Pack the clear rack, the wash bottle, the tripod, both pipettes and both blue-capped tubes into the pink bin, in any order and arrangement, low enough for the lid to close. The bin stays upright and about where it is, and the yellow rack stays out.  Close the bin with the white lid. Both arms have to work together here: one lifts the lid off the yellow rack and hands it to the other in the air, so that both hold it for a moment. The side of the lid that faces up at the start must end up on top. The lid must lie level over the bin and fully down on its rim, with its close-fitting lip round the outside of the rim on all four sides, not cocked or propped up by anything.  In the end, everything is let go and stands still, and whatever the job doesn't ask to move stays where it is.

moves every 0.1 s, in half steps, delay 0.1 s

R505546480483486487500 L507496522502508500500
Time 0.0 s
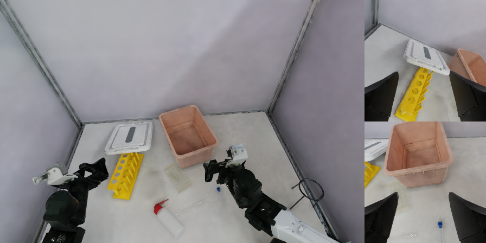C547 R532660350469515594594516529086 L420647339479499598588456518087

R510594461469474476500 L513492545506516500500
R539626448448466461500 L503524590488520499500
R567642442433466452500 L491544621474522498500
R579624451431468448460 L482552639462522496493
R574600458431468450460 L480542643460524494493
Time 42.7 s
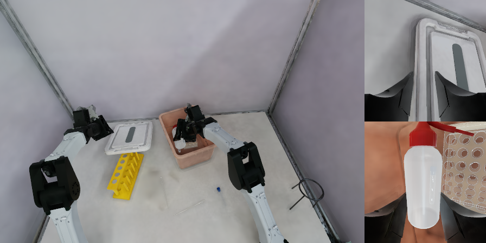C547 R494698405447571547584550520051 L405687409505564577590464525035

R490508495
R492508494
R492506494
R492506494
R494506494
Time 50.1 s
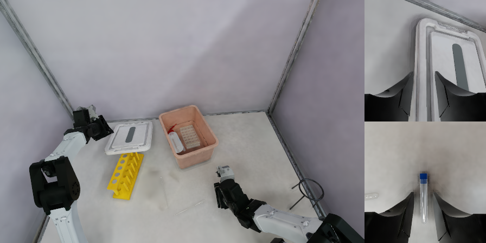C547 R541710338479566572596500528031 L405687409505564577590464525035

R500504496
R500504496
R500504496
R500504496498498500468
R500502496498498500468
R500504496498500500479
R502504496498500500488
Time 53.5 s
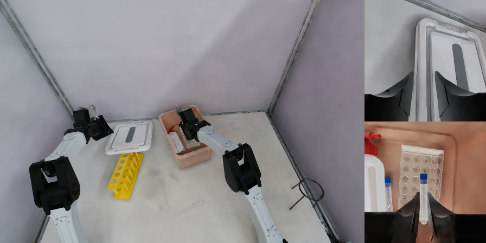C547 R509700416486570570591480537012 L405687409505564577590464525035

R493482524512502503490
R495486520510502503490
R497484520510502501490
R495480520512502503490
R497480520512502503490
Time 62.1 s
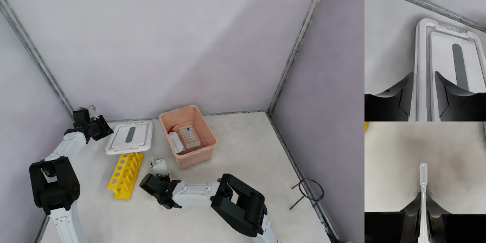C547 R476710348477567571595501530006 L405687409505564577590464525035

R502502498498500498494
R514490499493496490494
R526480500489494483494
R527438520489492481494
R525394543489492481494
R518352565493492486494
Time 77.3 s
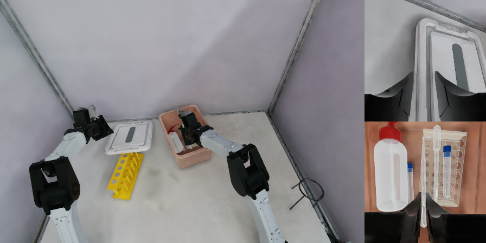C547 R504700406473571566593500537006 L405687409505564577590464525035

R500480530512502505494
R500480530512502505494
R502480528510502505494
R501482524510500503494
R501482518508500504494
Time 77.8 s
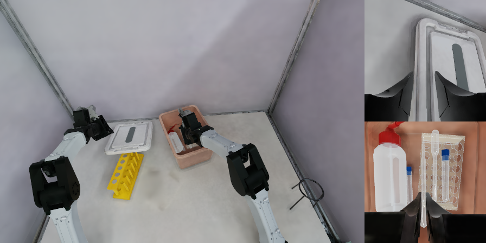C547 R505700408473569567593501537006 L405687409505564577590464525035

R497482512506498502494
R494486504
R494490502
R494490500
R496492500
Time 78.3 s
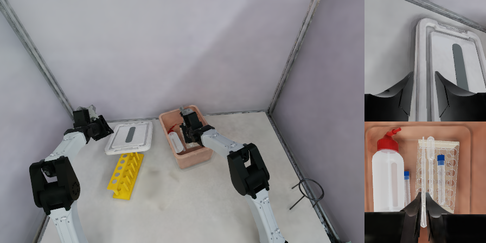C547 R505698410473567569593501536006 L405687409505564577590464525035

R496496498
R498500496
R498500496
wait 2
R500500498498500500516
R500500498498500500516
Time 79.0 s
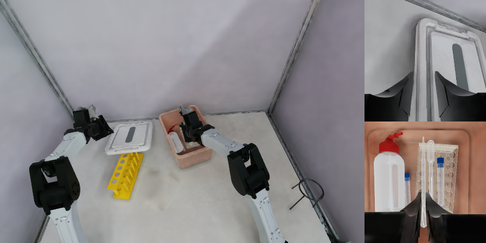C547 R505697410472566570593500537006 L405687409505564577590464525035

R500500498498500500515
R500504496
R500506496
R500506496
R500504498
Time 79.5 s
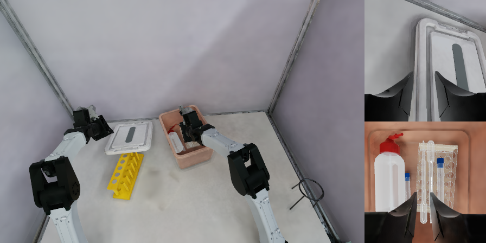C547 R505697410472566570593500537021 L405687409505564577590464525035

R507490486494500498500
R512478473490500495500
R529434450490502495500
R542382433496504498500
R565342420502510502500
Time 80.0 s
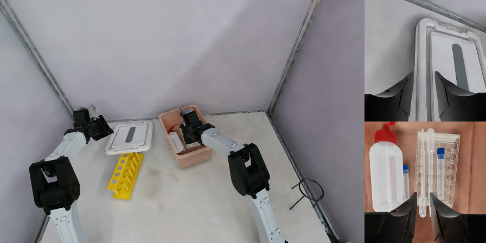C547 R507698406475572565593500537021 L405687409505564577590464525035

R583316411508516504500
R605336408510524503500
R625374407508532502500
R647424405502538500500
R657450407498542498500
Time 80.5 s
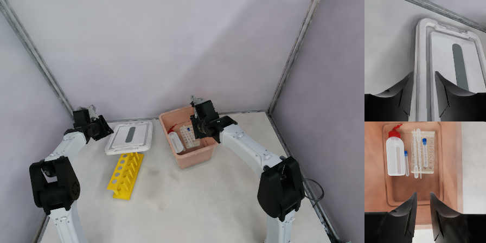C547 R520667391477566571595500531021 L405687409505564577590464525035

R661466408500544498500
R661470408502546500500
R661484406504546500509
R661494408506544500509
R659512409504542500507
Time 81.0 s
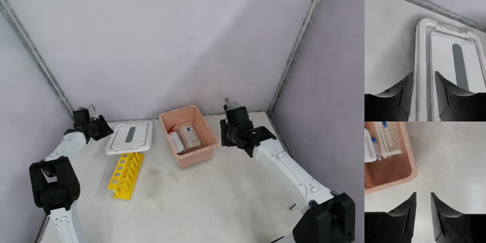C547 R549659374494565575600500508026 L405687409505564577590464525035

R655524411504540498500
R649532411504538498500
R643538412504532498500
R637540416504526498500
R634540420506520498500
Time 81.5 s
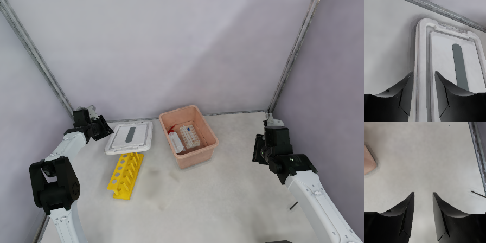C547 R580662356514564576598501481030 L405687409505564577590464525035

R626540425506518498500
R622542429508516496500
R605536440506512496500
R589534449504510496500
R562524466504506496500
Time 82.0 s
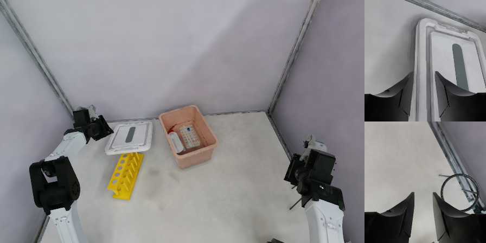C547 R608669339531563572592501460030 L405687409505564577590464525035

R545522475502506498500
R521516489
R510510497
R502510502504496498500
R500510504
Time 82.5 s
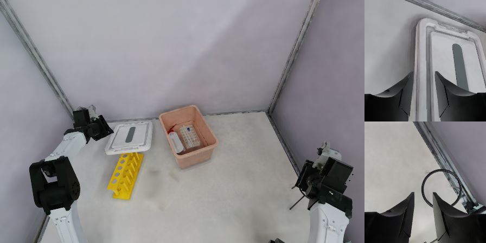C547 R615671335534563570590501455030 L405687409505564577590464525035

R500510502
R502508502
hold
R502498502
hold
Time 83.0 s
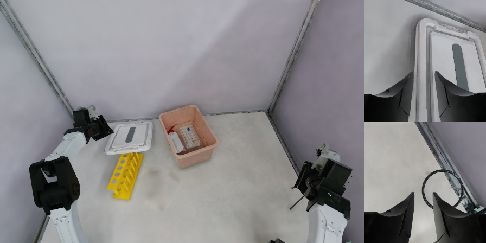C547 R615672335534562571590501457030 L405687409505564577590464525035

hold
hold
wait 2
R507510516504496496500 L498510508502502502500
R514518533510492491500 L497520514506502502500
R510544531506492494500 L498536508
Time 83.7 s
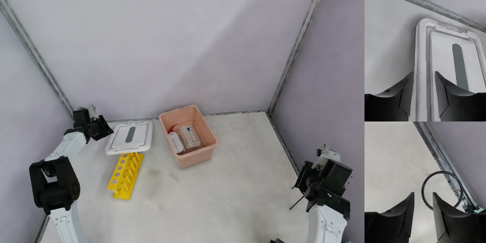C547 R616672336534560572590500457030 L405687409504564577590464524035

R505562522502494498500 L500554500502502500500
R501554510498496500500 L502560492496502500500
R498538502498498502500 L502550492494502498500
R500514506 L500534498
R500504506 L500528500
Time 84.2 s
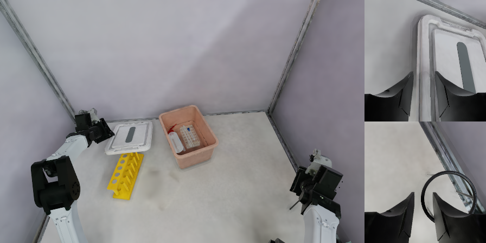C547 R616684337532562572591500459030 L405691408504563578590464524035

R498500506 L500530498
R498500504 L500530498
R498502504 L500530498
L500530498
L500528496
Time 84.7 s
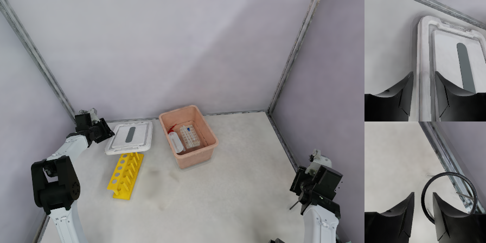C547 R616684337532561572591500459030 L405692409504563578590464524035

L500518496
L500504498
hold
L498502496
L498502496
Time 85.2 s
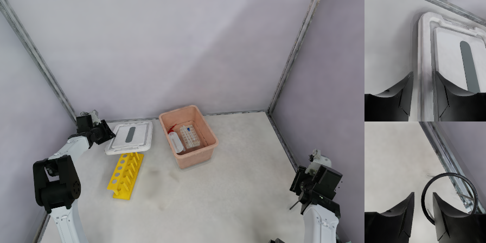C547 R616684338532561572591501459030 L406694409505563577590463524035

L498502496
L498502496
L498502496
L498502496
L498502496
L498502496
R500500500500500500469 L498502496498500500465
R500500500500500500469 L500502496498500500465
R500500500500500500480 L498502498498498502476
R498502496498500502492 L500502498498500500477
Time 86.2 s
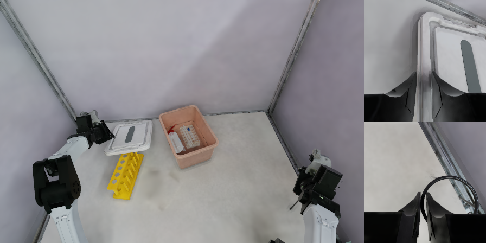C547 R616684338532561573592500460008 L406695409506563577590464523024

R498500496500500502492 L500502498498500500477
R498500498500500502492
R492492492494506504492 L503498486492500498490
R485482489490510509492 L504494474484500497490
R468456498490508507492 L502438498498500500490
R453430513494506504492 L497376524514500503490
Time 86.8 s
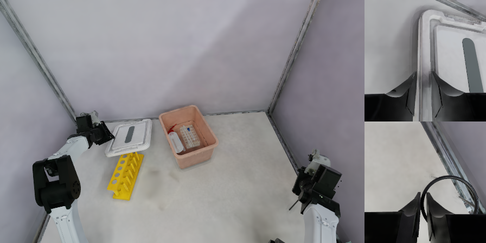C547 R615684337531563571591501460008 L406695407506566575590464524024

R432402538500498498492 L485330517541498508490
R421386555506494496492 L472290506567494510490
R408384565508488496492 L478284469579488511490
R398392570508484498492 L485270449589484511490
R390402571506480498492 L513280453587482511490
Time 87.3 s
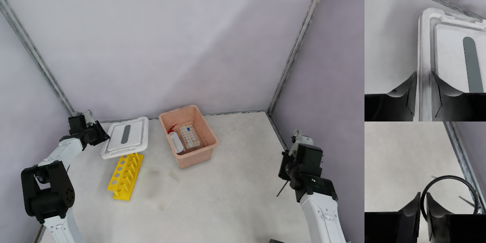C547 R596667348520563575596501473008 L403685399502561579590465524023

R386404571506478498492 L540302458579482507490
R384404571508476500492 L562346470560486504490
R382406571508476500492 L583384477546490499490
R378410569508474500492 L588410491534496496490
R374414569508472500492 L578424497526498494490
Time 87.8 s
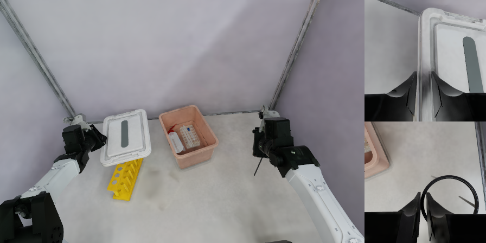C547 R569652363500562579600502498008 L411670386494543590591466523023

R370422566506472500492 L553418509526498494490
R369426564506472500492 L539412514526498494490
R365434560504474500492 L525414515526498494490
R361442556504472498492 L519412515528498494490
R355452555504472498492 L515410517530498494490
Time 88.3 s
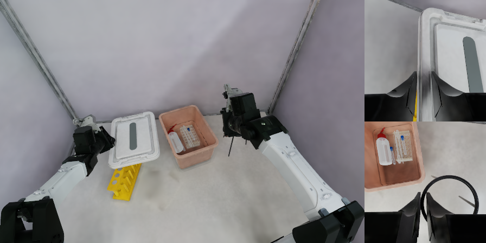C547 R540641377481560578598502522008 L419671384494544589592467522023

R351462553504472500492 L515408517530498494490
R351478559506472500492 L517408519530498492490
R356492567508472502492 L517408519530500492490
R380520575508478502492 L515412517530500494490
R403540582508482502492 L509424520526500496490
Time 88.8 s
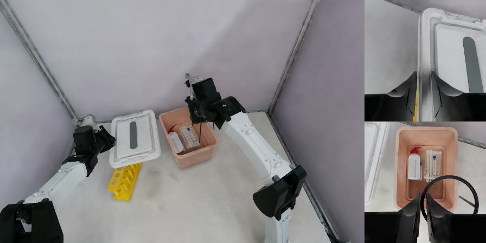C547 R508639390466559573591503541008 L420668384494542591591465522023

R438556576506490500492 L503442520520500499490
R458554575508494500492 L499466516514500499490
R478542567510496501492 L499488510
R486526567514498503492 L498504504
R492514569516500505492 L498512500
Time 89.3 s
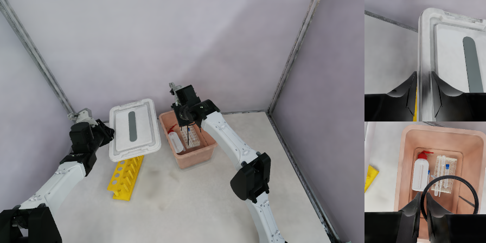C547 R497657400463564567588502547008 L421658387495531595590461518023

R500512574518502507492 L498514498
R507516556514504503492 L500514498
R510516535510504501492 L500514498
R507502520508502502492 L500514498
R505488514508502502492 L500514498
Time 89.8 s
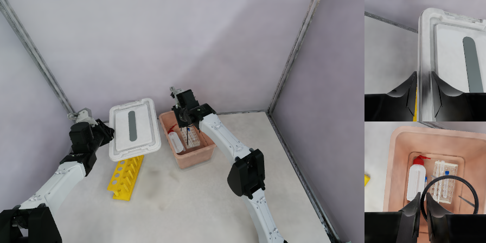C547 R496668407463565567588502547008 L421657387495530595590461517023

R503466516512502503492 L500514498
R503462518514502505492 L500514498
R503462518514502503492 L500514498
R503462516514502503492 L500514498
R505464514512502503492 L500514498
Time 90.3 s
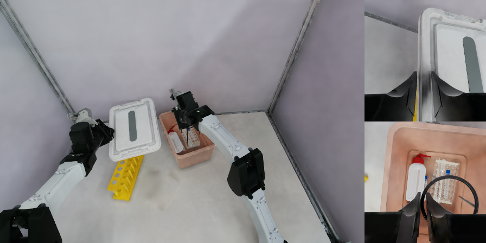C547 R496670407463565567588502547008 L421657387495530595590461517023

R507468510510502501492 L500514498
R508472508508502502492 L500514498
R510476503 L500512498
R508478502 L500510500
R506482498 L500506500
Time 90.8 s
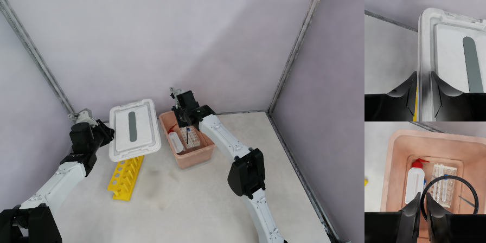C547 R496667409463562569588501547008 L421658387495531595590461518023

R502490498 L502504500
hold
R498512498
R498514498
R498514498
